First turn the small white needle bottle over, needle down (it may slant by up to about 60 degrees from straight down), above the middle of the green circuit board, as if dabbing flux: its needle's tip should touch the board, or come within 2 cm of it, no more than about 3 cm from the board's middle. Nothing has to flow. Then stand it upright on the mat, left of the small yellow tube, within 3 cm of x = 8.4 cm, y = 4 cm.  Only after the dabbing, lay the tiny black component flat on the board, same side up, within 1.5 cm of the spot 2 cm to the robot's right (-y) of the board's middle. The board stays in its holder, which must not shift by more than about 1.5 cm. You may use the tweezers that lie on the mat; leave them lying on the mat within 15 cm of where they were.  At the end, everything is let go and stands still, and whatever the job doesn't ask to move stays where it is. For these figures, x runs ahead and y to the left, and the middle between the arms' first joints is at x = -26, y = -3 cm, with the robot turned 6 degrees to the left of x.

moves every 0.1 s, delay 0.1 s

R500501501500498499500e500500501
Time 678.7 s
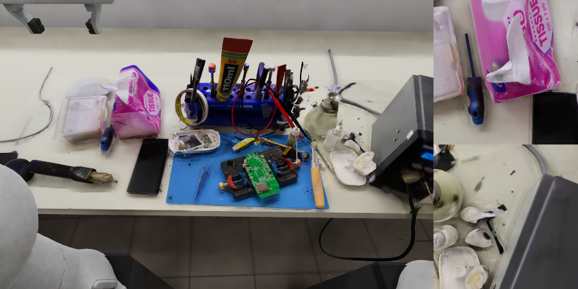C553 R595544332499600498600501494078e588459218 L438546337501600498600499496079e434459223

R501504503500493497500e501499503
R502508506501485493500e502497507
R503513510501475489500e502495511
R501519514501465485500e503493517
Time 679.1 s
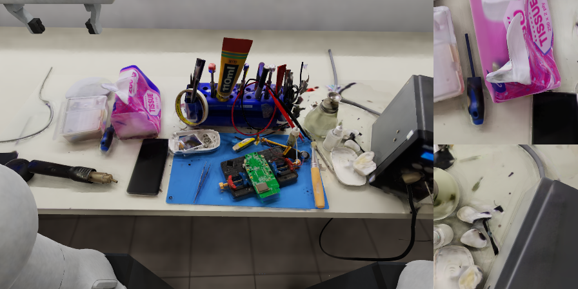C553 R596545333504600499600496504078e589458219 L438546337501600498600499496078e434459223

R498524517501455482500e503492521
R493528519500447480500e503491525
R487530520498440479500e503491527
R479532520496433478500e502491530
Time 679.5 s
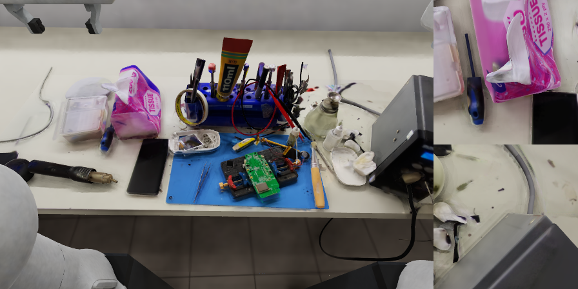C553 R595550339523597507584477549078e590456224 L438546337501600498600499496078e434459223

R471533519494428477500e501491532
R462535516492424477500e500492533
R454537510490422478500e499492533
R447538503488422479500e497493533
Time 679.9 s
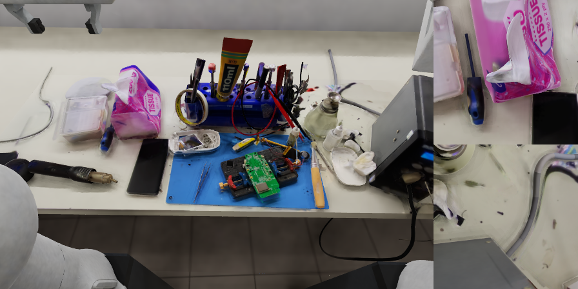C553 R587558344534591522531467589078e590454232 L438546337501600498600499496078e434459223

R443539496488422480500e496494532
R442539488487425481500e495495531
R444539481487429483500e495496529
R447537475488434485500e494497527
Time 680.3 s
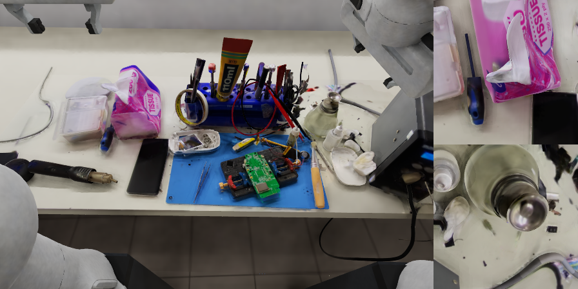C553 R570568344530588538452479585078e589453240 L438546337501600498600499496078e434459223

R453533472489441487500e494498524
R461528472490450490500e495499520
R471522475492461492500e496499516
R481516482494472495500e497500512
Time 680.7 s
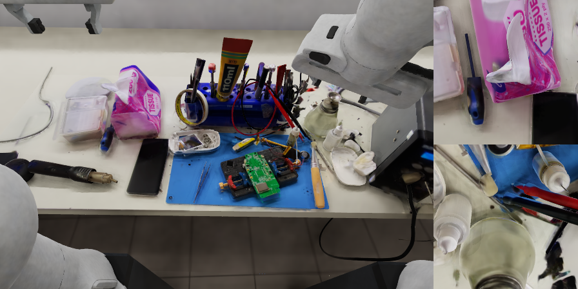C553 R555577335516589543409496542078e588452247 L438546337501600498600499496078e434459223

R489510489496483497500e498500507
R495506493498491499500
R497504496499495499500
R498503496499496500500
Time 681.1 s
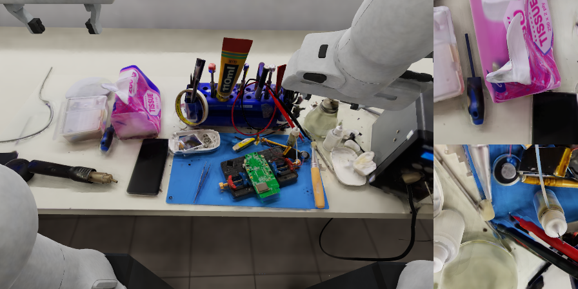C553 R553579333513590543405500531078e587452248 L438546337501600498600499496078e434459223

R499503497499497500500
R499503497
R500503497
R501502498
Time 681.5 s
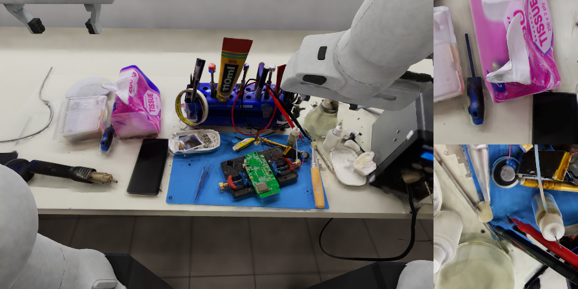C553 R552579333513590542404500529078e587452249 L438546337501600498600499496078e434459223

R501501499
hold
hold
hold
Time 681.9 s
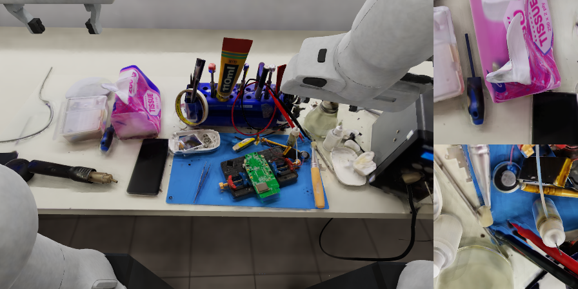C553 R552580332512590542404500528078e587452249 L438546337501600498600499496078e434459223

hold
hold
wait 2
R497507500505500498460
R494514501511500497460
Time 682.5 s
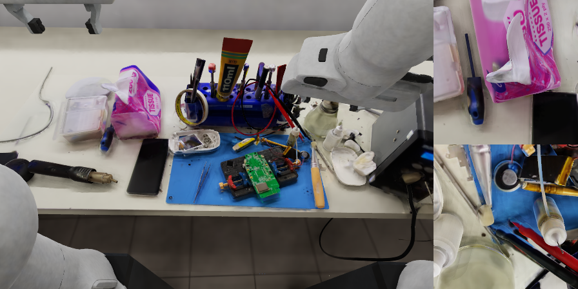C553 R553580332513589543404501527062e586452250 L438546337501600498600499496078e434459223

R490524502518502496476
R485530506522503495500
R481533510526503494510
R476533512527503495500
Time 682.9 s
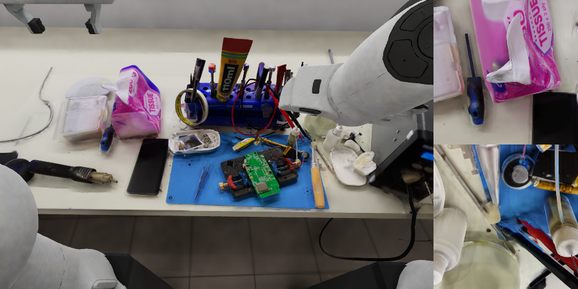C553 R553586331518581556404503526040e583452255 L438546337501600498600499496078e434459223

R476525511520502498500
R477523510518501500500
R481520510517501500500
R483518510517501499500
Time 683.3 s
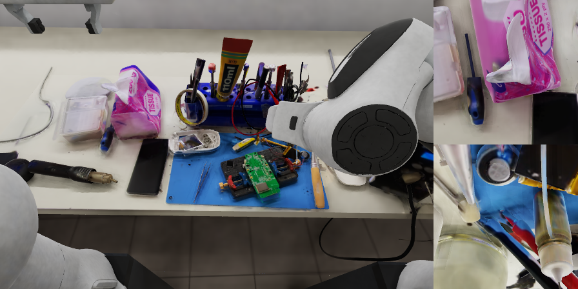C553 R549594331522567570404503527038e577455268 L438546337501600498600499496078e434459223

R483517508515501499500
R484514507513501500500
R485512507512501501500
R487510507512501501500
